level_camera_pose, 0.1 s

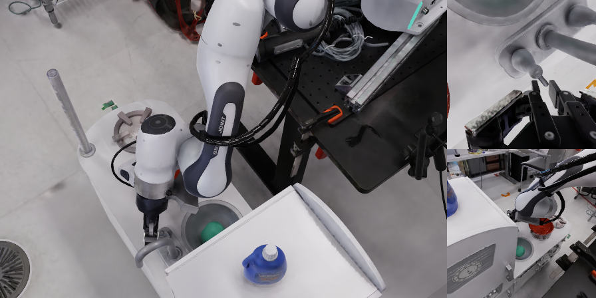R -177 1318 442, -12 90 -41, 9 -41 -91, 18. Camera 1381, 0 89 46, 100 0 0
R456830360488590459509459409018

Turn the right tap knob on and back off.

R456830361488590459509460409018
